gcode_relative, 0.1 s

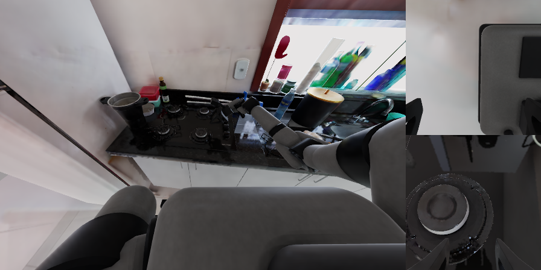R 601 -4 98, 3 74 -67, 100 -4 0, 39. L 164 265 -324, 18 1 -98, 0 -100 -1, 89. Base. Camera 60 61 527, 70 -2 -72, -1 -100 2

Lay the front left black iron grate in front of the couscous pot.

T1 G91 G1 X0.0 Y0.0 Z0.0 A0.0 B0.0 C0.0 S40.5
T2 G91 G1 X0.0 Y0.0 Z0.0 A0.0 B0.0 C0.0 S88.9
M100 (base) 0.8 4.6 0.4
